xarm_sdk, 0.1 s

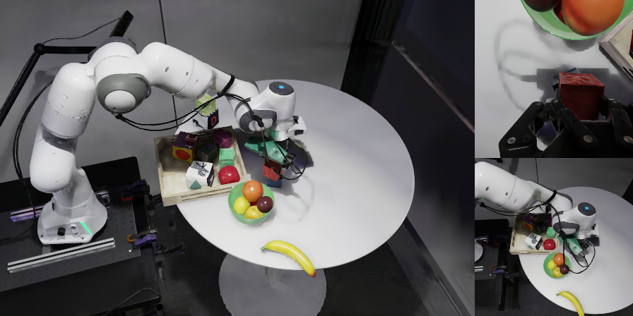R 649 -39 90, -1 -4 -100, -64 77 -2, 48. Camera 282 -898 1222, 17 63 -76, 96 -27 0
arm.set_servo_cartesian([648.6, -39.0, 89.7, -178.8, -1.7, -140.0])
arm.set_gripper_position(491)

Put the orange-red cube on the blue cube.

arm.set_servo_cartesian([653.4, -36.7, 91.3, -179.9, -0.1, -139.5])
arm.set_gripper_position(78)
